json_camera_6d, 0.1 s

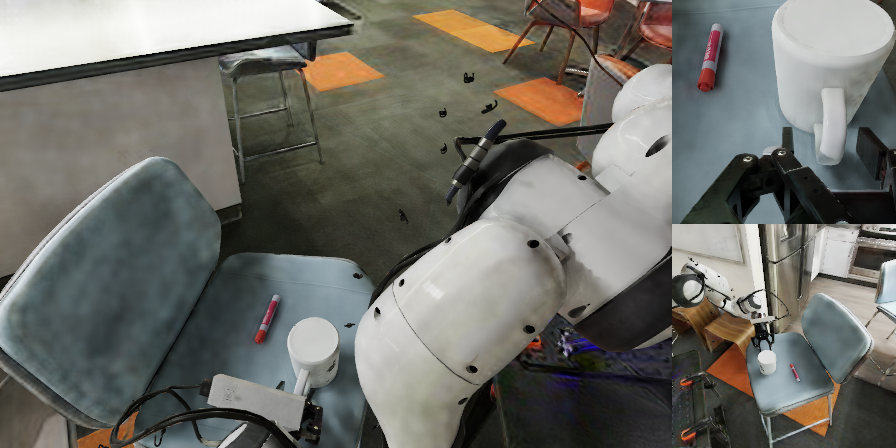R -70 299 715, 23 -14 96, 96 19 -21, 54. Camera 759, 3 -73 -68
{"arm": {"position": [-0.070, 0.299, 0.715], "rotation": [0.155, -0.972, -0.174, 0.960, 0.190, -0.207], "gripper": 0.054}}

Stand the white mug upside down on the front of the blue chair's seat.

{"arm": {"position": [-0.076, 0.269, 0.649], "rotation": [0.180, -0.965, -0.192, 0.954, 0.219, -0.206], "gripper": 0.088}}
